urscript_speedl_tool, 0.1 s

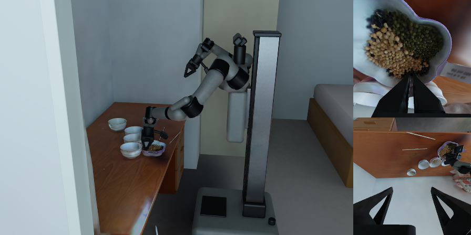R 59 471 2045, -57 82 1, -11 -7 -99, 89. L -168 812 1732, -15 99 -1, 9 1 -100, 5. Camera 845, 0 34 94, 100 0 0

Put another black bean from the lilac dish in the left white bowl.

speedl(in_tool([0.000, 0.000, 0.000, 0.00, 0.00, 0.00]), a=5) # right
rq_move(2) # right
speedl(in_tool([-0.027, -0.003, -0.126, 0.00, 0.00, 0.00]), a=5) # left
rq_move(250) # left
